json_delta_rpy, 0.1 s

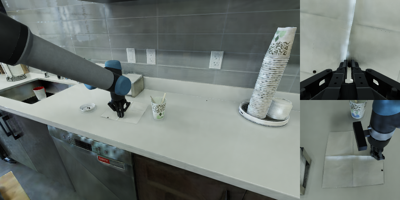R 594 -9 22, 0 -1 -100, 26 -97 1, 7. Camera 12 -457 488, 81 36 -47, 39 -92 -3

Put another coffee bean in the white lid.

{"arm": {"position": {"x": 0.0, "y": 0.0, "z": 3.2}, "rotation": {"roll": 0.3, "pitch": 0.1, "yaw": 0.0}, "grip": 0.00}}
